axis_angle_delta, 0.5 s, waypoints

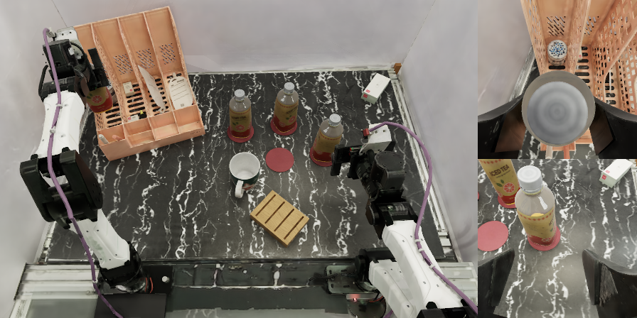R 298 -280 162, 95 9 -29, 10 -99 1, 91. L 504 450 252, 83 27 -48, 31 -95 0, 67. Camera -178 -3 938, 51 3 -86, 0 -100 -3

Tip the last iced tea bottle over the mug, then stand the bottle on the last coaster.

right position: 0.0 0.0 0.0
left position: -1.3 -6.1 -1.0; rotation: 0.59 0.67 -0.45 26.4; gripper: 2.5
